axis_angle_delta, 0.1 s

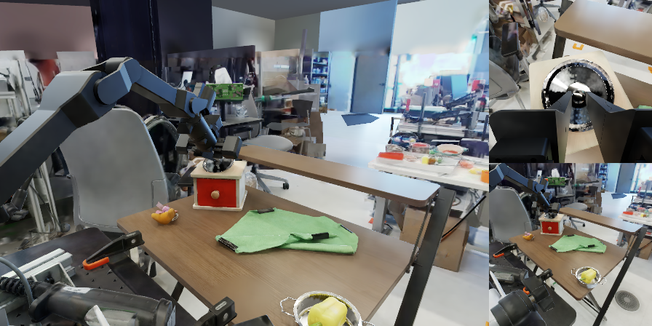R 593 290 145, 64 31 -70, 44 -90 1, 17. Camera 89 -367 368, 66 70 -28, 73 -69 0

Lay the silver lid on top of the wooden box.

position: 0.3 0.1 -1.1; rotation: -0.43 0.90 -0.03 0.5; gripper: 1.4
